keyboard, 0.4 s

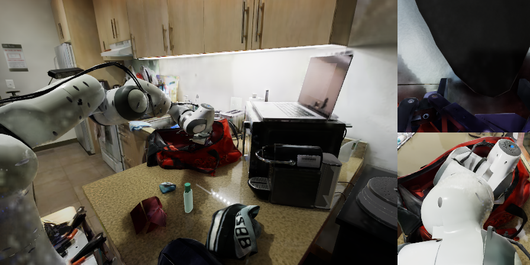R -12 521 1021, -15 95 27, 89 1 46, 88. Camera 530, -1 33 94, 100 2 0

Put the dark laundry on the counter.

> f1
